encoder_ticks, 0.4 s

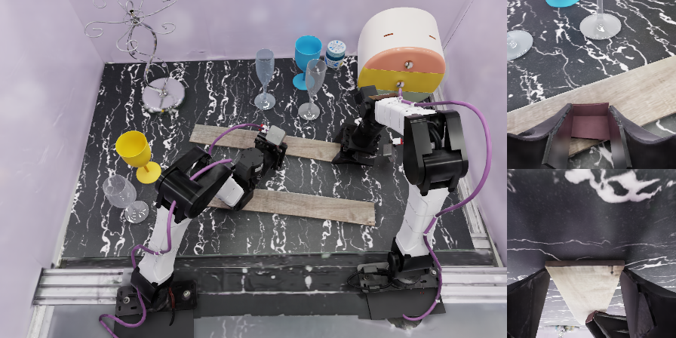R joints 3 114 73 -47 -10 109, 373 -224 12, 4 16 -99, -96 27 0, 69. L joints -44 129 53 68 -7 3, 408 -49 33, 80 -58 -13, -59 -80 -6, 36. Camera -174 47 962, 47 -1 -88, -8 -100 -3
2084,3341,2882,1517,1938,3289,69,1549,3513,2651,2827,1964,2082,36

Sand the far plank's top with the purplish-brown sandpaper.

2087,3378,2854,1569,1952,3286,50,1629,3484,2586,2815,1952,2107,0
